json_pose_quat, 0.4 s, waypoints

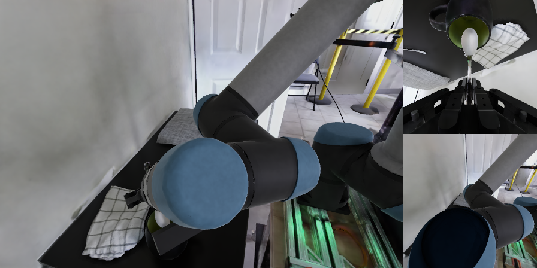R 401 277 209, 55 -47 -70, 64 77 -1, 8. Camera 205 523 533, 28 -79 -54, -95 -32 -3
{"arm": {"position": [0.401, 0.277, 0.209], "rotation": [0.364, 0.314, 0.866, -0.136], "gripper": 0.008}}

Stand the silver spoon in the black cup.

{"arm": {"position": [0.401, 0.276, 0.174], "rotation": [0.364, 0.317, 0.865, -0.135], "gripper": 0.000}}
